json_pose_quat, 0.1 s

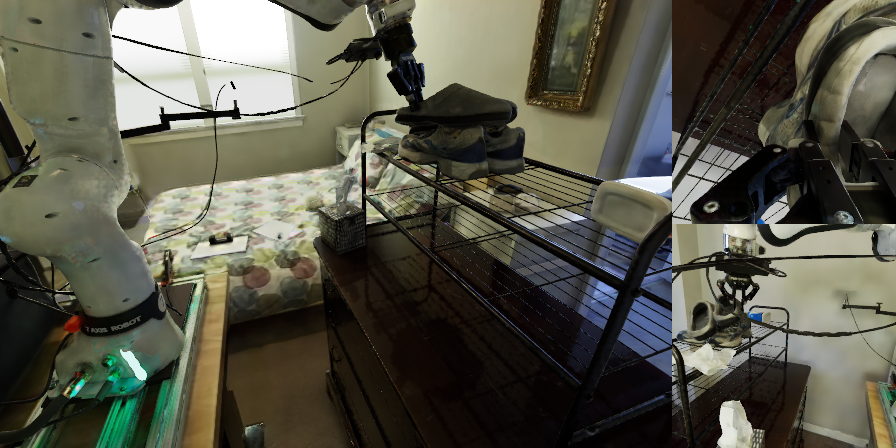R 645 198 458, 25 -27 -93, 79 61 4, 22. Camera 276 -539 561, 19 88 -45, 97 -24 -6
{"arm": {"position": [0.645, 0.198, 0.458], "rotation": [0.176, 0.434, 0.881, -0.067], "gripper": 0.022}}

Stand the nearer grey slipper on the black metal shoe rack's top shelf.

{"arm": {"position": [0.644, 0.197, 0.464], "rotation": [0.173, 0.435, 0.882, -0.066], "gripper": 0.000}}
